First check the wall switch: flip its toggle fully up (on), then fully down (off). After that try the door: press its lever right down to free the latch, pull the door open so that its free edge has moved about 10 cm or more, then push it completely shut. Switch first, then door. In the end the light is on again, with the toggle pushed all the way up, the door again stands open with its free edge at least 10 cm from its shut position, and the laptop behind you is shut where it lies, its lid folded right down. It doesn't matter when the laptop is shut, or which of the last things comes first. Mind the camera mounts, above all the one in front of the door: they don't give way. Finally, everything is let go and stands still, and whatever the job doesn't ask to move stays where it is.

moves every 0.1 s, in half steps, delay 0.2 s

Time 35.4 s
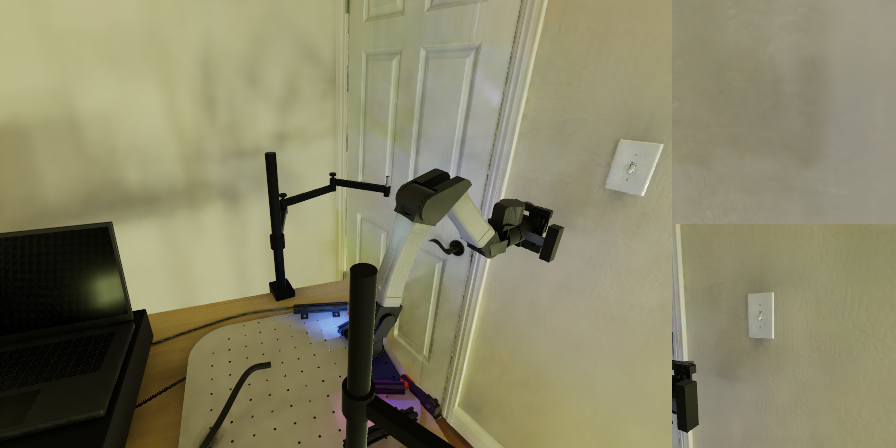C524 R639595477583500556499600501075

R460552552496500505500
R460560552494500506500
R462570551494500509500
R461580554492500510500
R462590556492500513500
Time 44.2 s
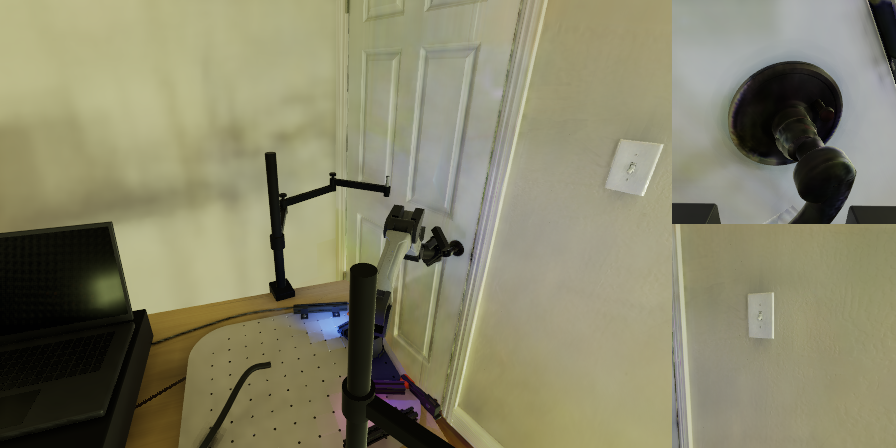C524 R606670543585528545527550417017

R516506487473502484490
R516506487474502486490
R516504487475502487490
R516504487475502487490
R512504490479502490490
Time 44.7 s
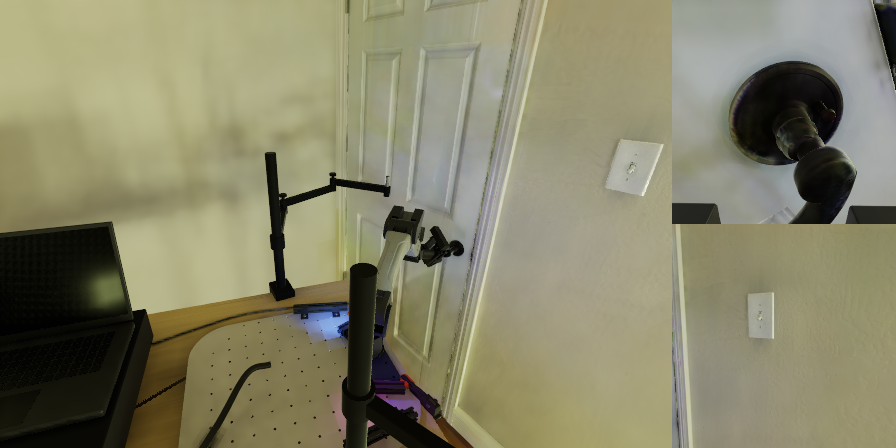C524 R607671542586528544528546416017

R509502492482500490490
R508500490486500493490
R495500484490502495490
R482498480493504497490
R460496471501510502490
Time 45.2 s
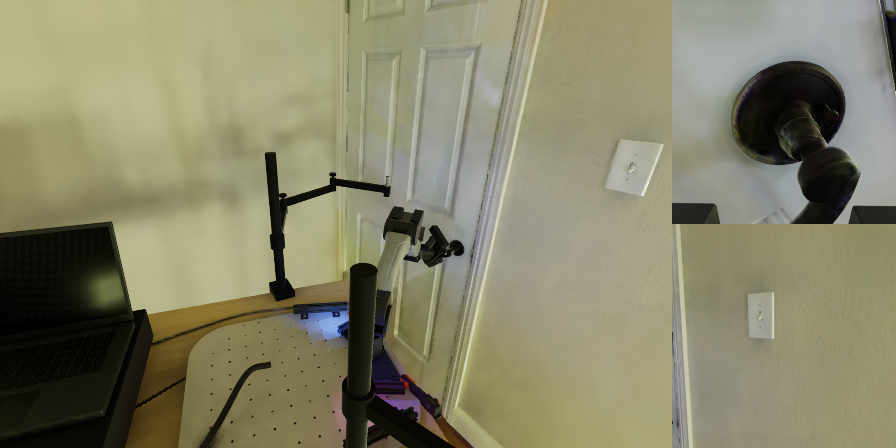C524 R607671542586527543530541414018

R442494462507514507490
R421488459518516517490
R411482462530518524490
R412476471542516528490
R419472478546514530490
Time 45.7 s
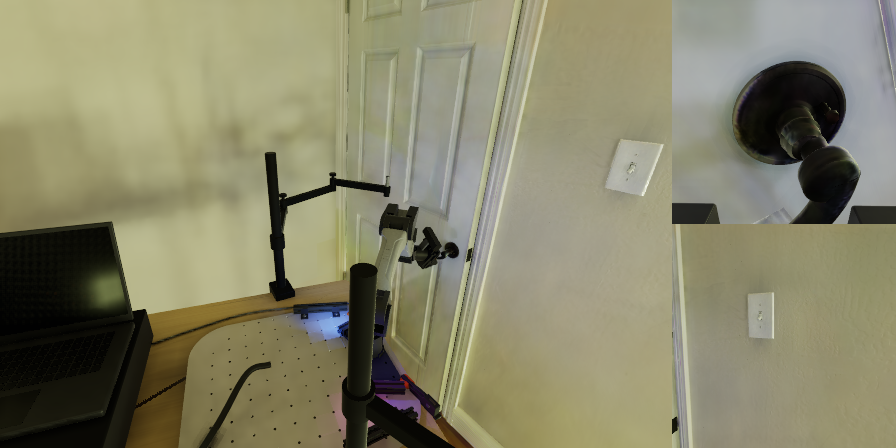C524 R598671537588528538523544414018

R442474488540510524490
R451474491541510523490
R455472496541508523490
R456470498544506524490
R457468497548506526490
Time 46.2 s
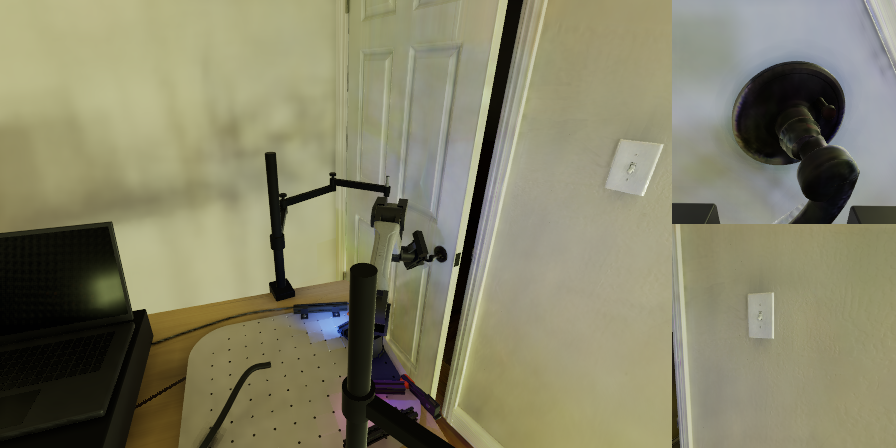C524 R586668534588530537512561421018

R457464497552508528490
R463464498552506528490
R468464499551506527490
R478468500540504522490
R482474502533502517490
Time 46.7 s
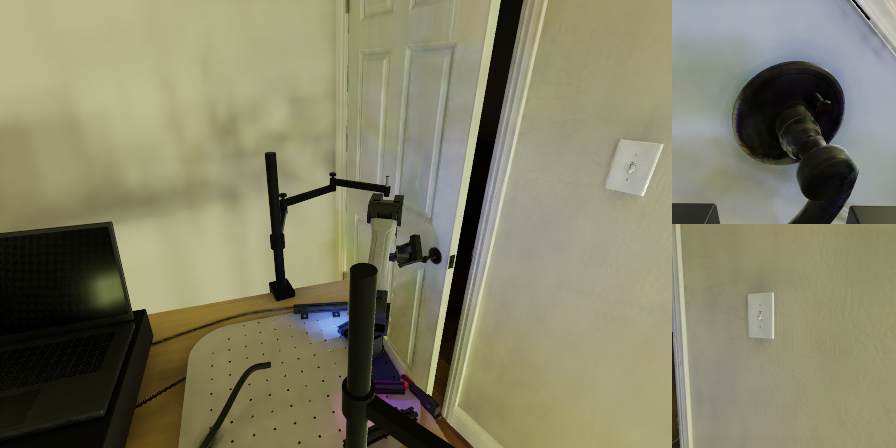C524 R580665533587531539503576435018

R488478503527500516490
R489478502523500514490
R489480502522498512490
R489480502520498513490
R491482501517498511490
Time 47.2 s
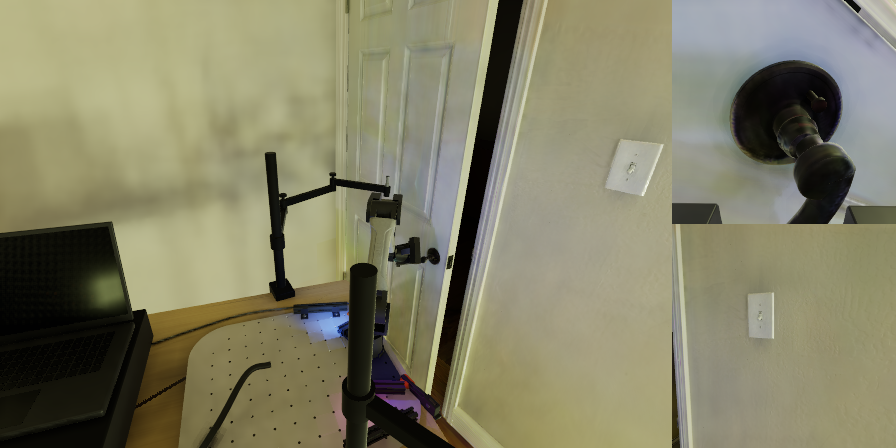C524 R579664534586531540499580440017

R497484502512500507490
R499486503509500503490
R504488502
R504490502
R504492502
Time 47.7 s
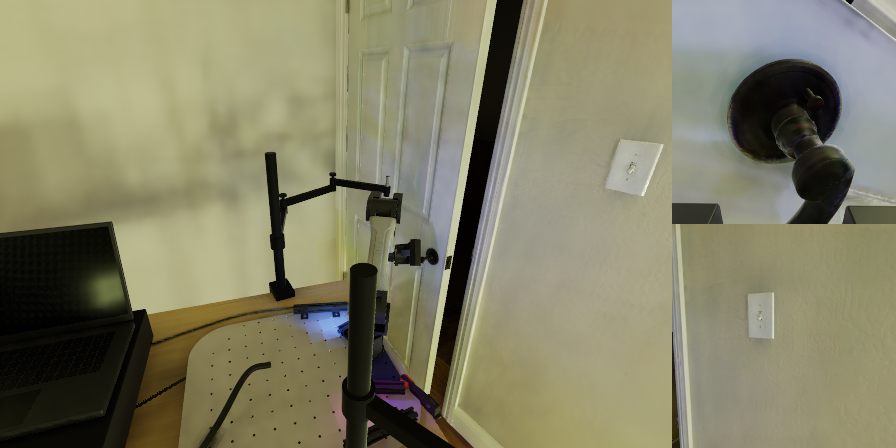C524 R577663534584532543496583445016

R504492502
R509484506512500504490
R515478512523498509490
R530470521536496515490
R546464527544494519490
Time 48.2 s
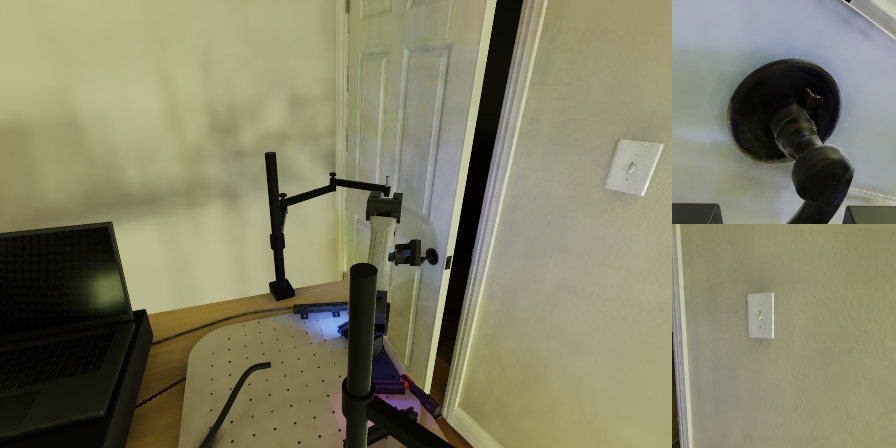C524 R577662534584533544495584447016

R562458536550490522490
R575456542553490523490
R582456545552490521490
R587458546551492519490
R570464538541496512490
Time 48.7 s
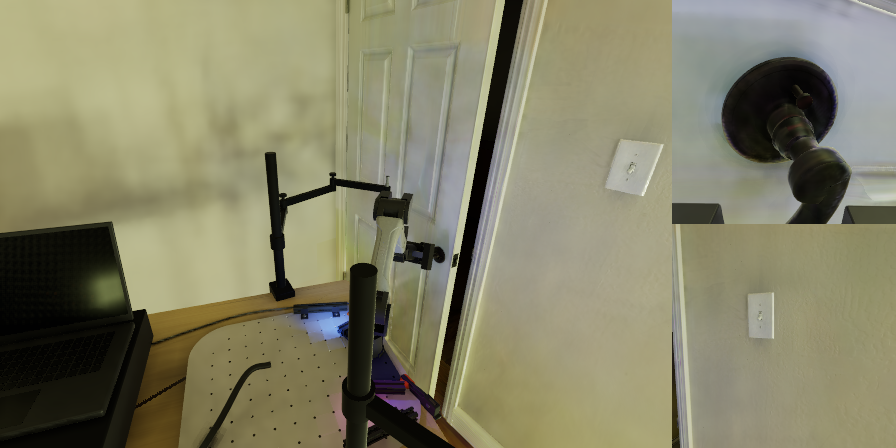C524 R585658539574534557484593466016

R563468535535498510490
R557474530530500506490
R552478528528500506490
R552478528527500504490
R548480526524500504490
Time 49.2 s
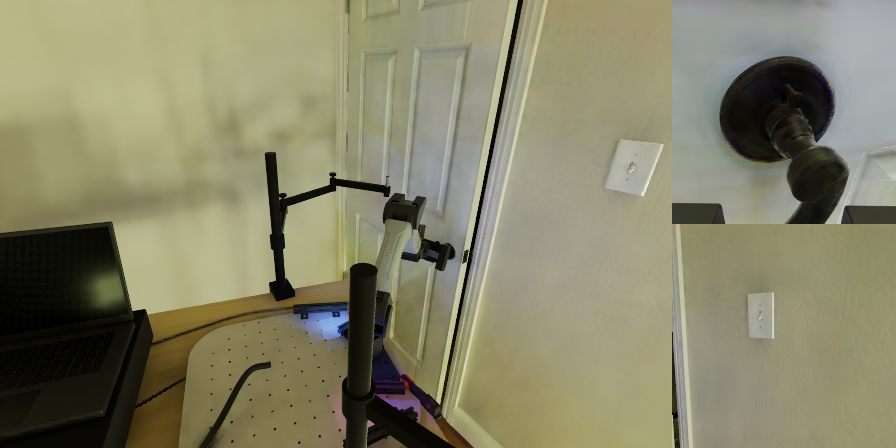C524 R593655543569533565477594476015

R542482525521500503490
R536484519520502501490
R535484520519502500490
R535484520519502500490
R537486521518502498490
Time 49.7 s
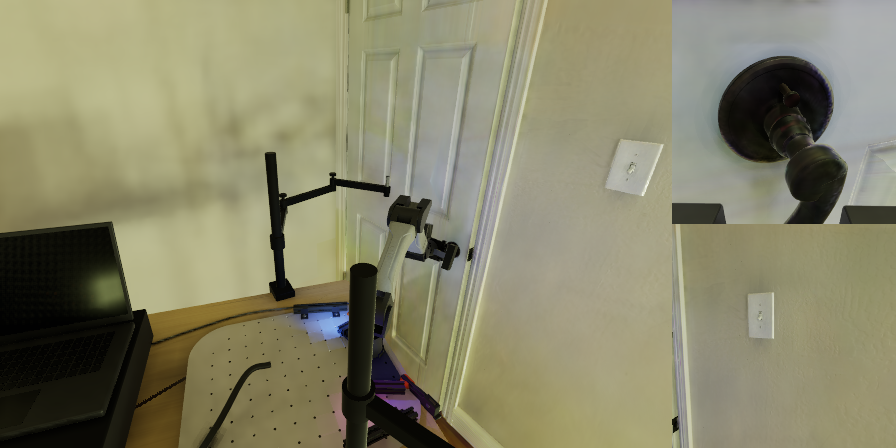C524 R598654546566532568475595479015

R535486520518502498490
R534486519516502499490
R527486516516502499490
R525486513515502497490
R522486512515504497490
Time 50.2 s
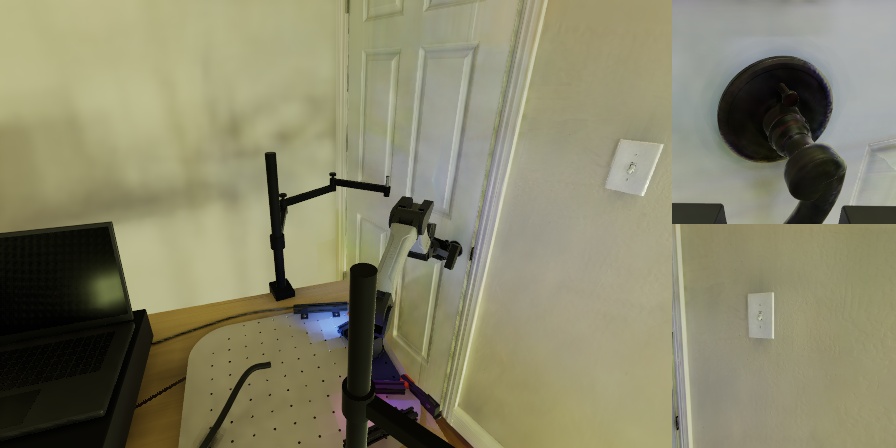C524 R600654547565532569474594480015

R522486512517504496490
R523486514517504496490
R522486512515504497490
R521484510515504497490
R513484506513502498490
R507488503512502500490
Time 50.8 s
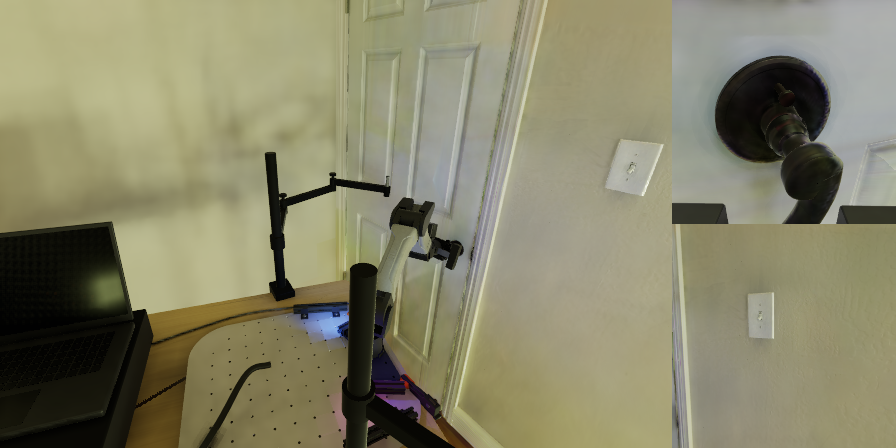C524 R602654548566530569475595482014

R507486503509502499490
R507486503509502499490
R507486503506502498490
R507486503506502498490
R503490501501502494490
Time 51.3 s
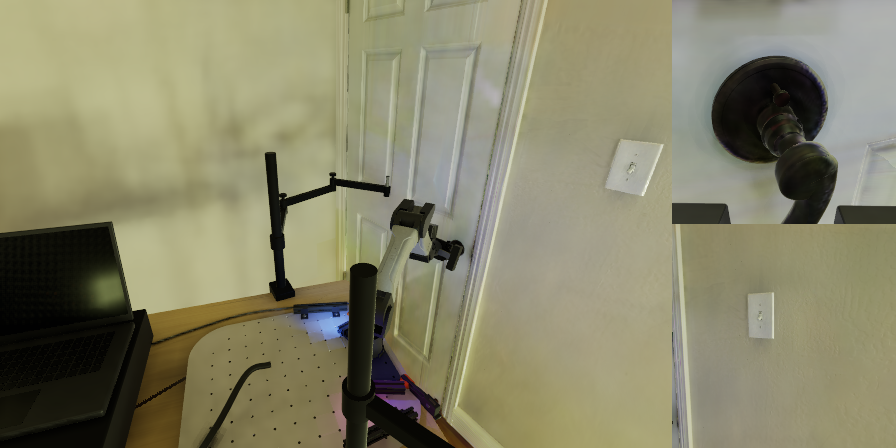C524 R602655549566530570475595483013

R500494500496504491490
R500504500484504482490
R500514500471502474490
R500522500459502467490
R502528499452502462490
R502532496446502461490
R504532495445500459490
R505532492443500460490
